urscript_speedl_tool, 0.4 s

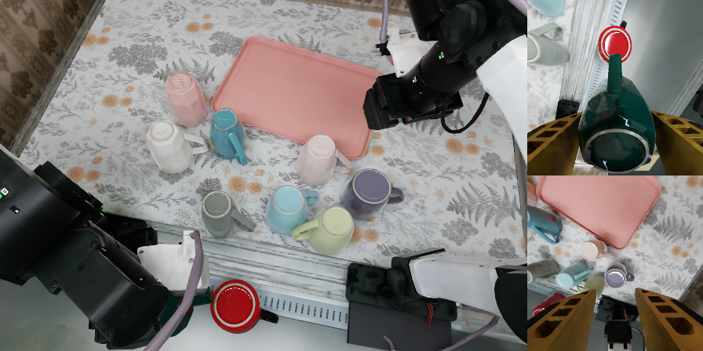R 200 455 306, -5 97 22, 97 0 23, 46. L -150 490 47, 15 98 -13, 19 -16 -97, 76. Camera 701, 0 91 41, 100 0 0

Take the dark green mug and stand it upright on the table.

speedl(in_tool([0.000, 0.000, 0.000, 0.00, 0.00, 0.00]), a=5) # right
rq_move(129) # right
speedl(in_tool([0.113, 0.018, 0.018, -0.37, 0.10, -0.57]), a=5) # left
rq_move(159) # left
